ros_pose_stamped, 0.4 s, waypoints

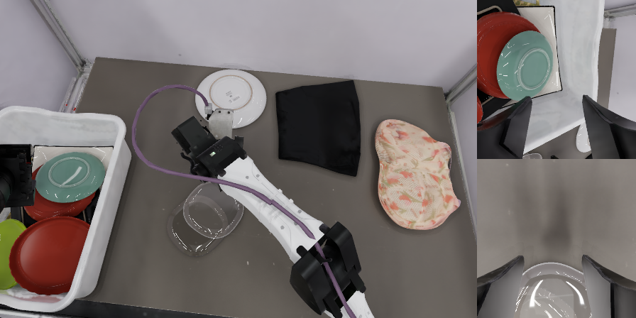R 423 85 54, 54 3 -84, 2 -100 -2, 68. L 307 429 232, 49 54 -68, 81 1 58, 61. Camera 124 4 770, 41 4 -91, 10 -99 1
right_pose: {position: {x: 0.4235, y: 0.0853, z: 0.0535}, orientation: {x: -0.959, y: -0.007, z: -0.283, w: 0.011}}
right_gripper: {position: 0.0683}
left_pose: {position: {x: 0.3073, y: 0.4290, z: 0.2315}, orientation: {x: 0.583, y: 0.709, z: 0.397, w: 0.019}}
left_gripper: {position: 0.0607}

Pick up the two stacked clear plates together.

right_pose: {position: {x: 0.4235, y: 0.0824, z: 0.0393}, orientation: {x: -0.961, y: -0.011, z: -0.278, w: -0.002}}
right_gripper: {position: 0.0685}
left_pose: {position: {x: 0.3029, y: 0.4283, z: 0.2272}, orientation: {x: 0.590, y: 0.707, z: 0.390, w: 0.011}}
left_gripper: {position: 0.0613}
